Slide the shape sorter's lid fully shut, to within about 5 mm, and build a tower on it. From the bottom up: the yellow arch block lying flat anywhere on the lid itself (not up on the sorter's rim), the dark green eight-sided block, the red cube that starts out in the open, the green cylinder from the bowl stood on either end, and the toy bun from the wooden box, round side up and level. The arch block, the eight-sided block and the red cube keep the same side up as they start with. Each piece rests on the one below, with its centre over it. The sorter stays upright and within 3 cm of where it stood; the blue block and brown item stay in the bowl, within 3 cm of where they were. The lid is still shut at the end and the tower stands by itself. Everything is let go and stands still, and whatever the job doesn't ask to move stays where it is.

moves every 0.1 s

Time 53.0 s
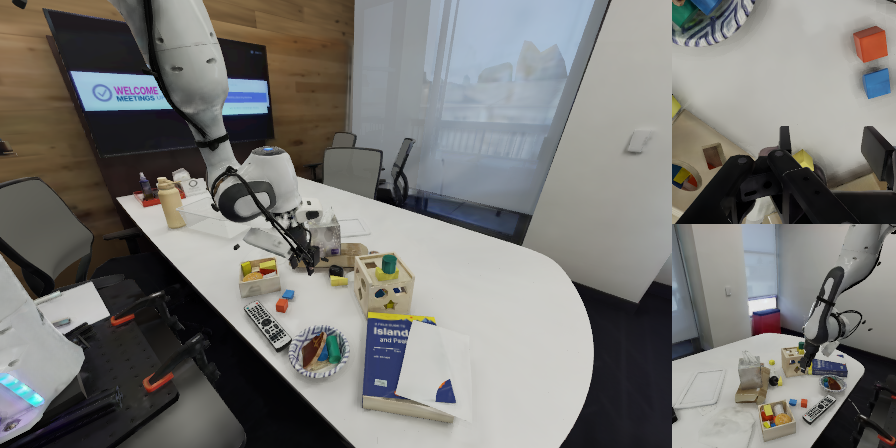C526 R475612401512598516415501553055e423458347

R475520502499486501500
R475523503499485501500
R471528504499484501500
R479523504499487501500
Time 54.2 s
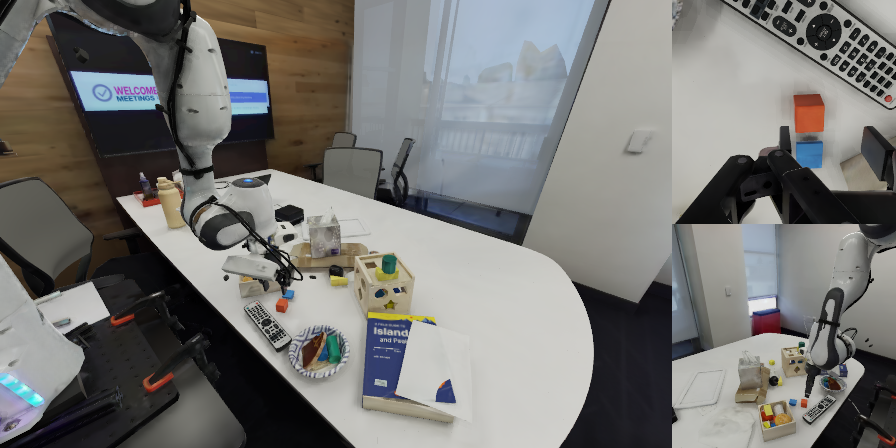C526 R455630400504599514404500528055e429468355

R508517511501495499500
R508515510501496499500
R508514510501496499500
R508514510501497499500
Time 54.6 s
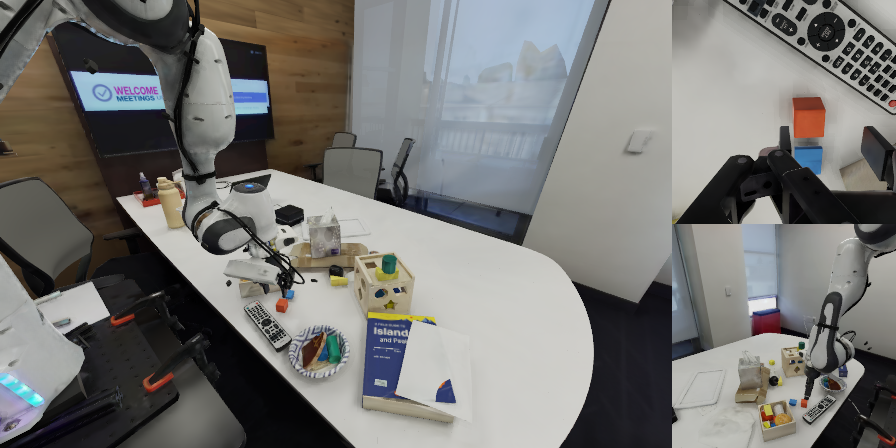C526 R455633401504599514403500526055e430470356

R509513510
R509511509
R509509509
R508507508
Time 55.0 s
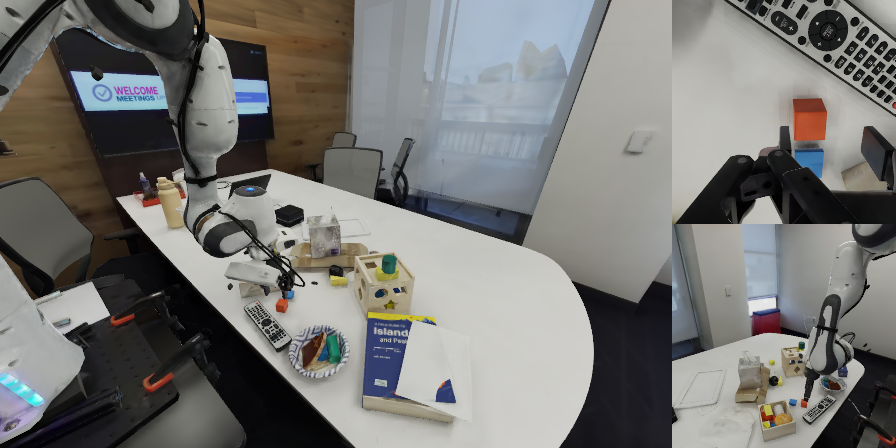C526 R455634401504599515403500526055e431472357

R508506508
R508505507
R508505507
R508505506
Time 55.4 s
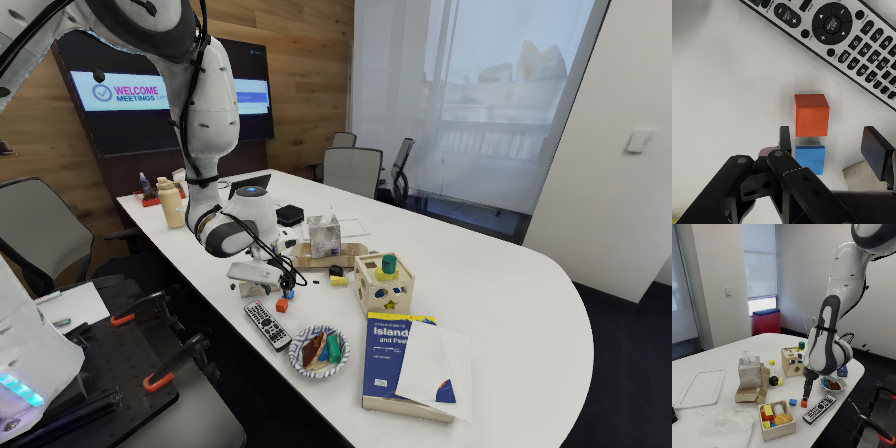C526 R456635403504599515403500525055e431473357

R506504503
R504503501
R501501500
R500500499
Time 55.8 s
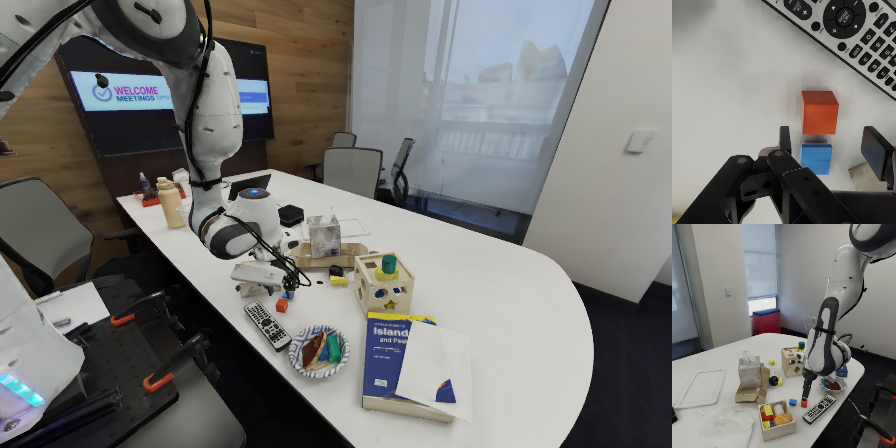C526 R457636403504599515403500524055e432474358

hold
R499498499
R499498499
R499498499
R499498499
R499498499
R499498499
R499498499
R499498499
R499498499
R499498499
R499498499
R499498499
R499498499
R500506501499499501500
R502513503
R502518504
R503523505
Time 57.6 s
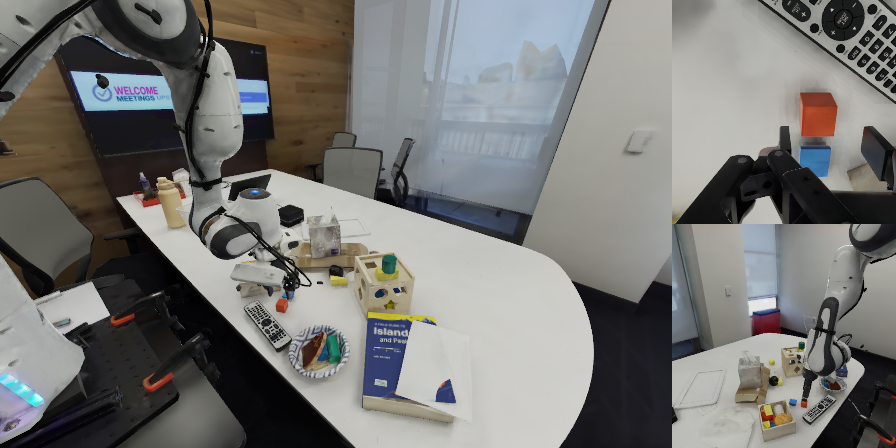C526 R457637403504599515403500523055e432475358

R504522505
R504523505
R504523505
R504522506
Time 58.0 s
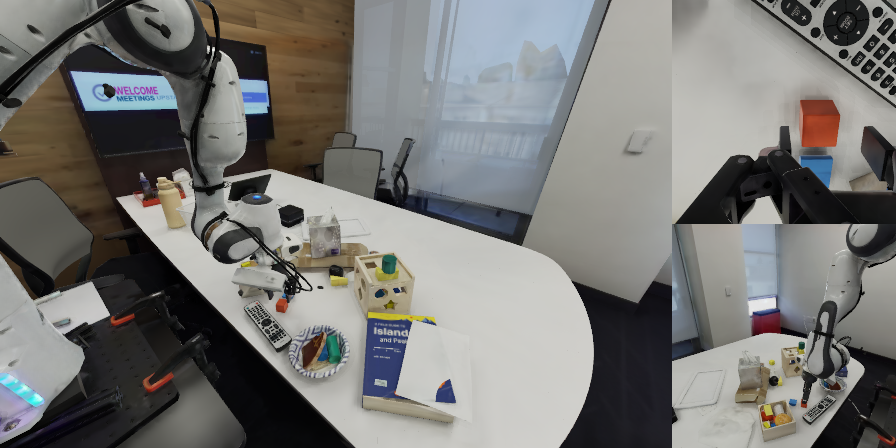C526 R457640403503599514403499523055e433477359

R504519506
R503519505
R503519505
R502519504
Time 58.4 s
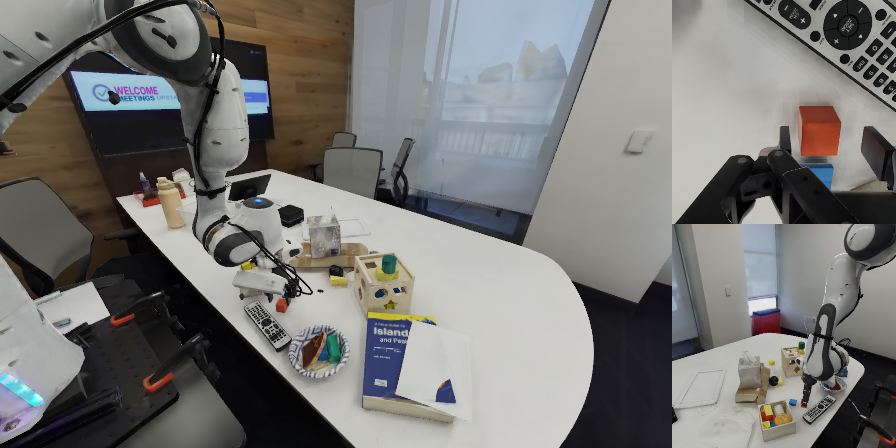C526 R456643403502599514403499523055e434479360

R503518504
R504515505
R504513505
R505511505
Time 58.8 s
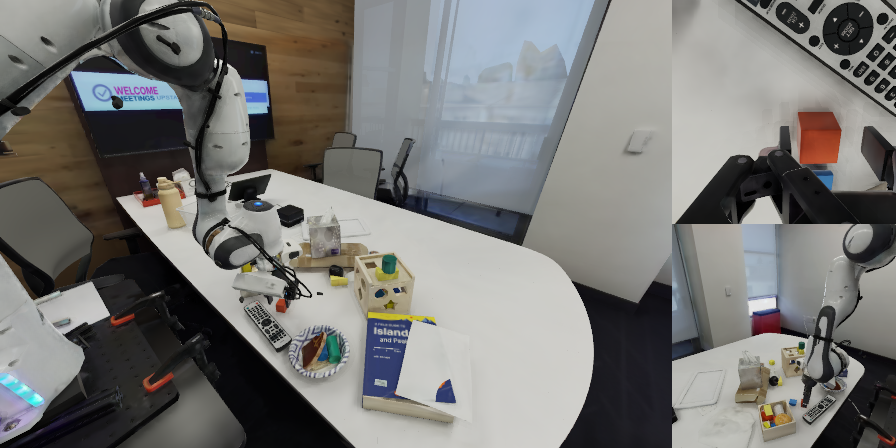C526 R456644403502599513403498523055e435481360

R505511505
R505510505
R504510505
R502508503
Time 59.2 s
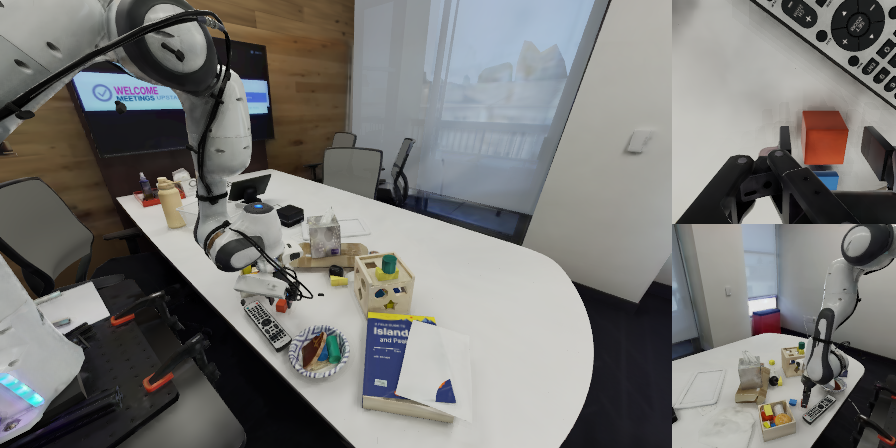C526 R457646404503599514403500523055e435483361

R501505502
hold
hold
R500497500
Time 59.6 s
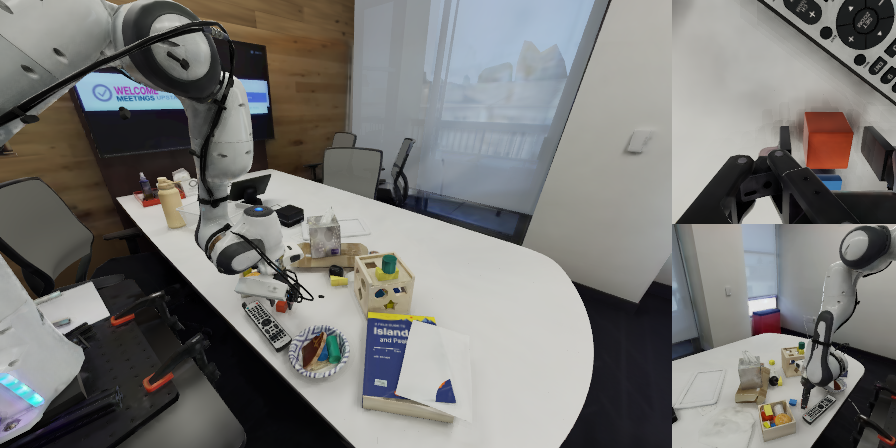C526 R457648404503599515403500523055e435485362

R500497499
R499497499
R499497499
R499497499
R499497499
R499497499
R499497499
R499497499
R499498498
R498498498
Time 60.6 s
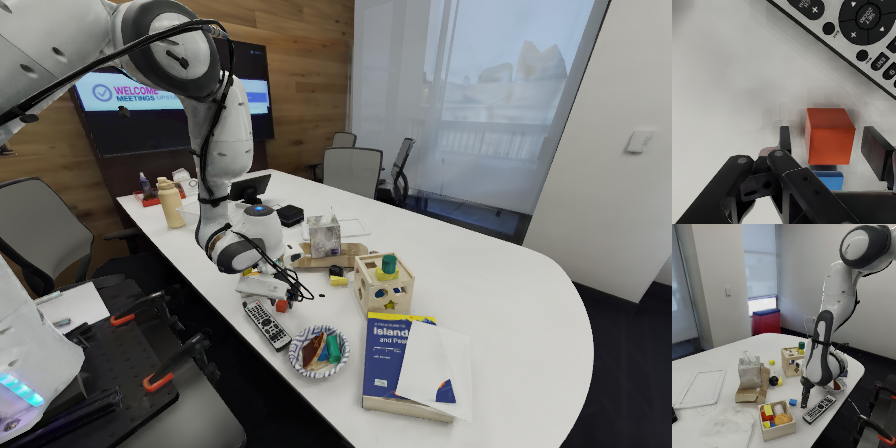C526 R457647405504599515403500523055e435484362

R498499498
R498499498
R499500499
R499500499
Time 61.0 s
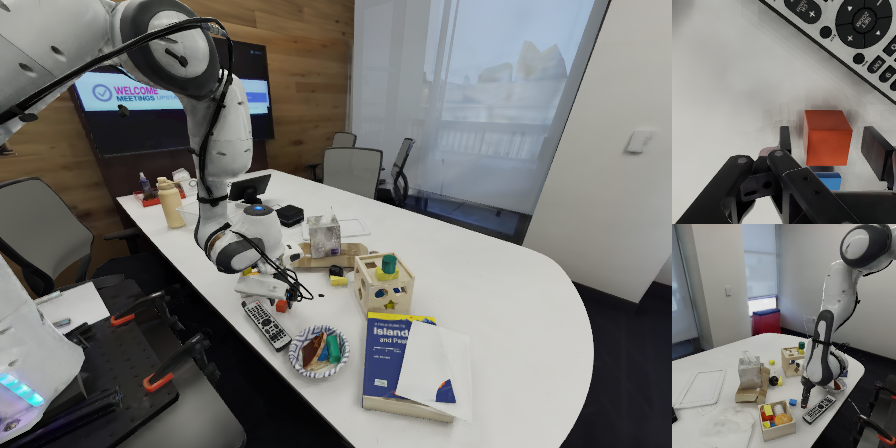C526 R457647404504599515403500523055e435484362

hold
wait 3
R500500500500500500460
R500500500500500500460
R500500500500500500460
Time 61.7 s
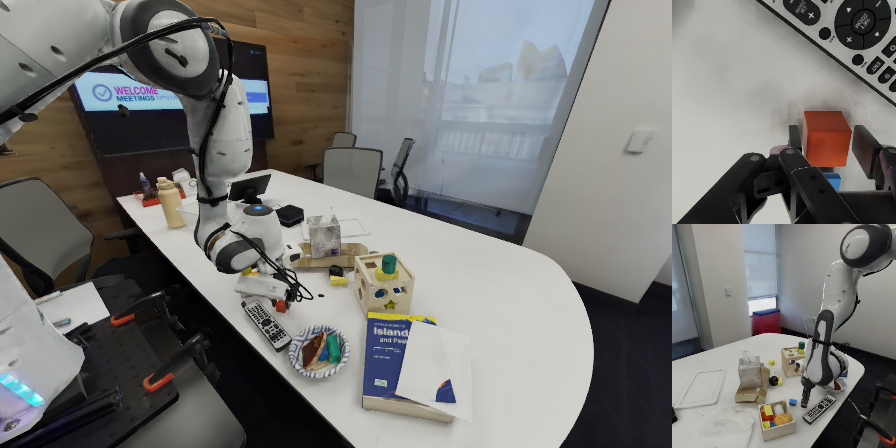C526 R457647404503599515403500523038e435484362

R500500500500500500460
R500500500500500500466
R500500500500500500471
R500500500500500500471
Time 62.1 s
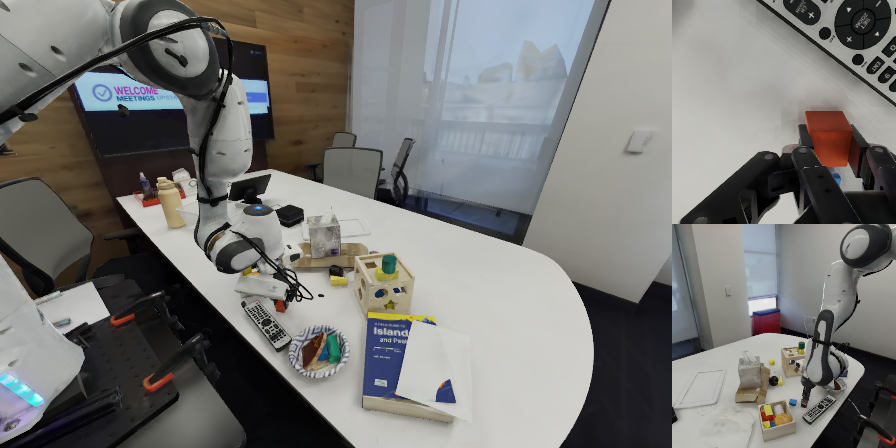C526 R457647404503599515403500523029e435483361

R500500500500500500471
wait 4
R497490497
R494480493
R498465493500502500490
R504452495500505500490
R519440497500509500490
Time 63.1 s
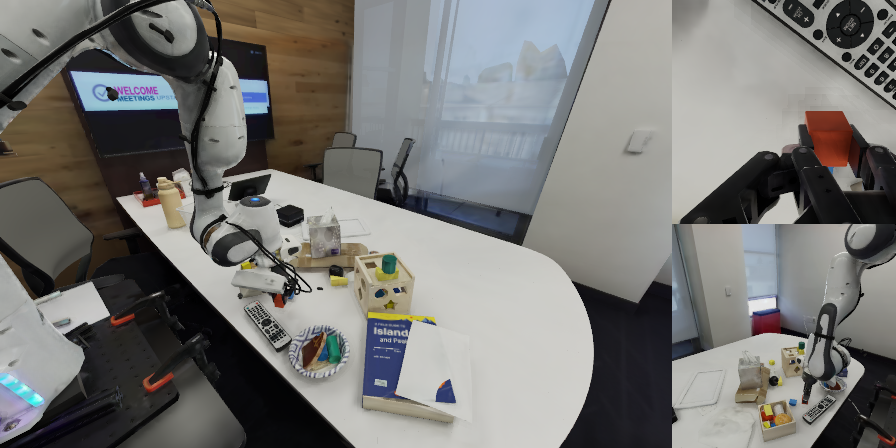C526 R457639403504599515403501523029e433476359

R532432497500513501490
R545431496500516501490
R552433496501517501490
R557438496501518500490
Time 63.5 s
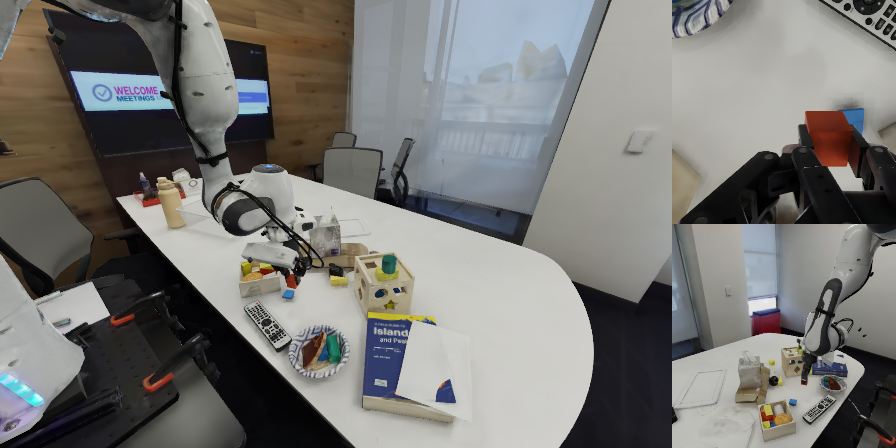C526 R470620402506599514406501535029e428463350

R560444499501518501490
R564449502501518501490
R567453505501517501490
R570457506501517501490
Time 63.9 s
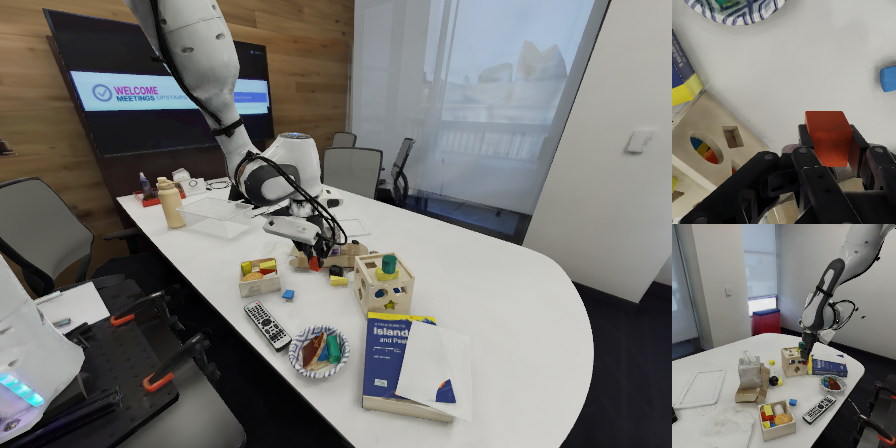C526 R488604400508599512413501549029e424456343

R571460505501517501490
R564467506502516501490
R558474507502514500490
R552480507502513501490
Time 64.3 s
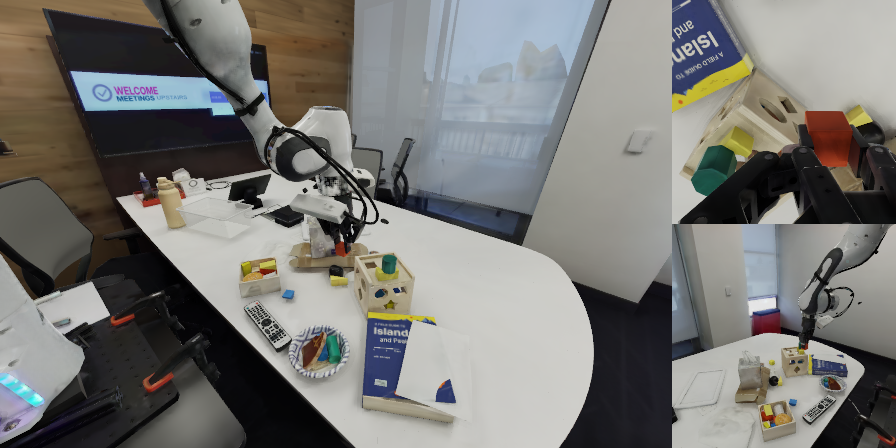C526 R506592399510599510420502560029e424455341

R539489509502510501490
R540492509502510501490
R544495509502510501490
R550495509502511501490
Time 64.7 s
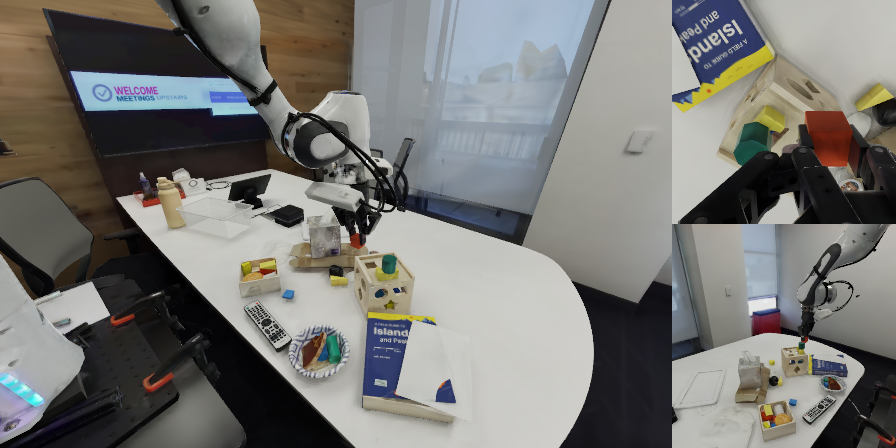C526 R516585398510599510425502566029e426456341

R543498510502509501490
R546501510502509500490
R549505510502510500490
R545507510502509501490
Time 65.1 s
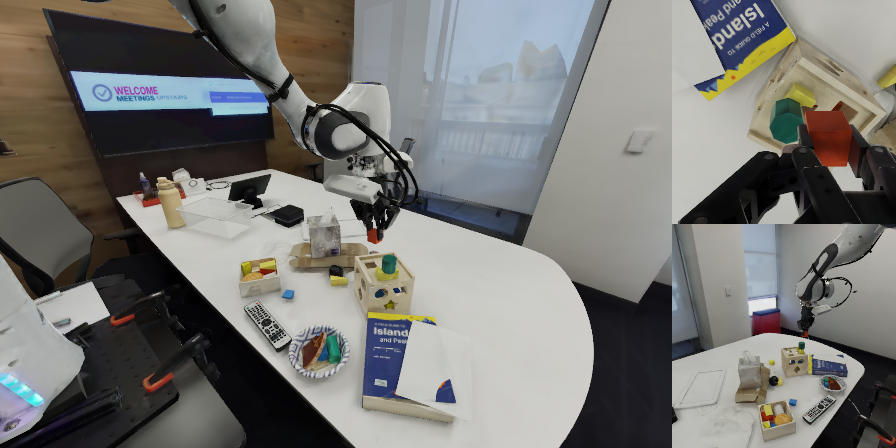C526 R527582397512599509430502571029e429459342

R541516511502509501490
R535524511502508501490
R526524512502507501490
R519528512502505501490
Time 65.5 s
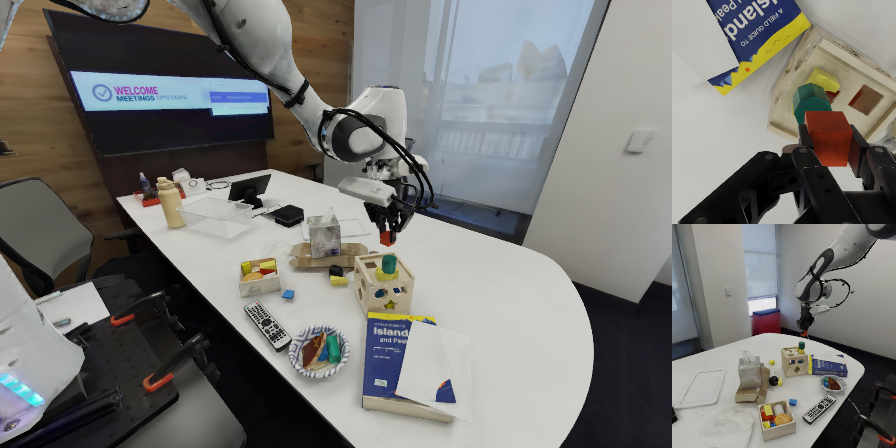C526 R534584397512599508434502575029e434464343

R513528512502503500490
R511524512502503500490
R510523511502503500490
R510521512503503499490
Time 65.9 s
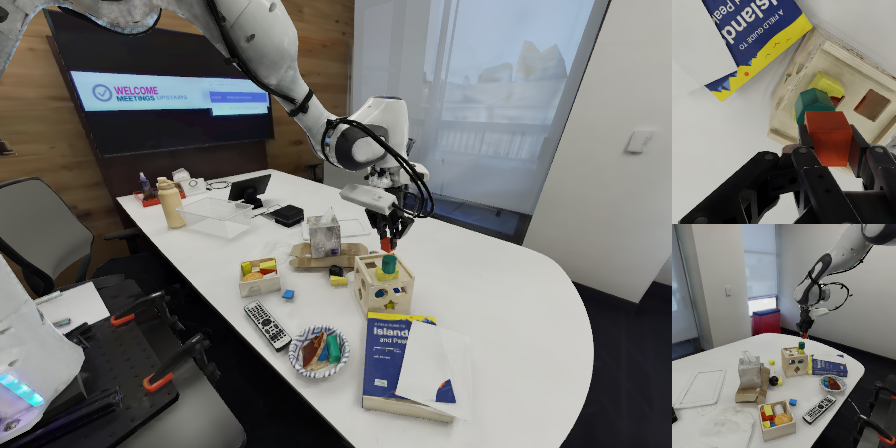C526 R535589397510599507434501575029e436467345

R510521512503502499490
R510521512503502499490
R511519512503502498490
R511519512503502498490
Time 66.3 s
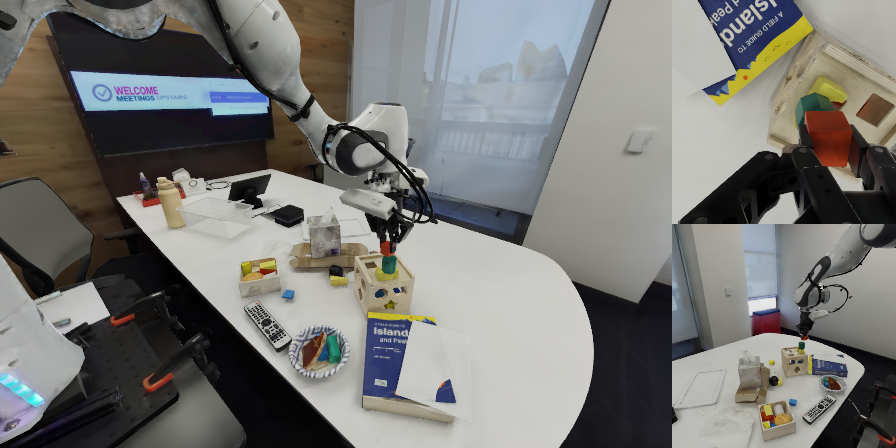C526 R535591397510599507434501575029e437468345

R511519512503502498490
R510518512503502498490
R510516512503502498490
R510514512504502499490
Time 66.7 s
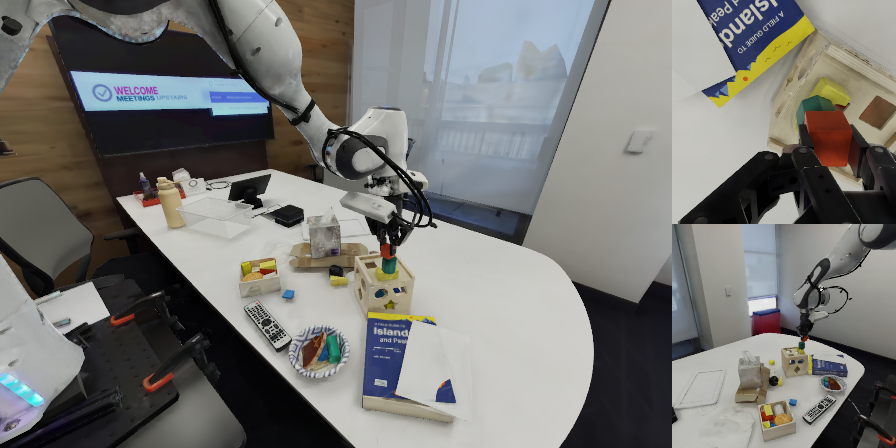C526 R535593397510599507434502575029e437470346

R510512512504502499490
R510511512504502499490
R509511510503501499490
R506509508
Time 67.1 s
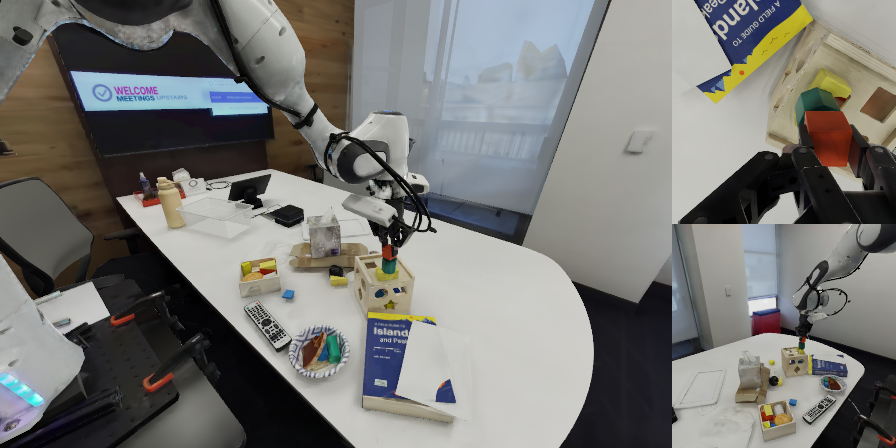C526 R537596399511599509436500576029e438472347

R503505505
R502501502
R500498500
R499497498
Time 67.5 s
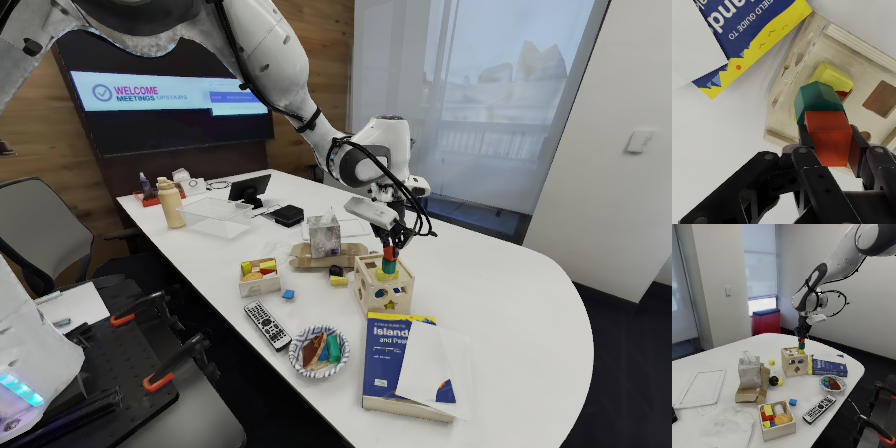C526 R538597400512599510436500577029e440473347

R498498498
R497498499
R497498499
R497498499
R497498498
R497498498
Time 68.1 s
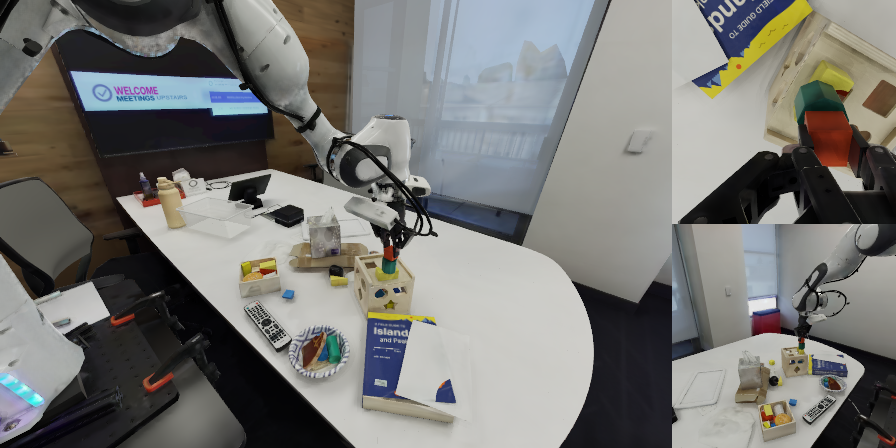C526 R538597400512599510436500577029e440473347

R497498498
R497498498
R497498498
R497499498
R497499498
R497500498
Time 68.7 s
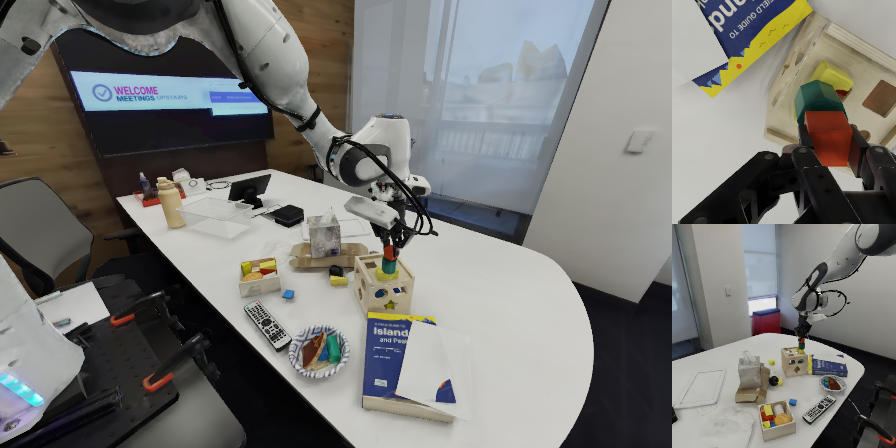C526 R538596400512599510435500576029e439473347

R497500498
R498500499
hold
hold
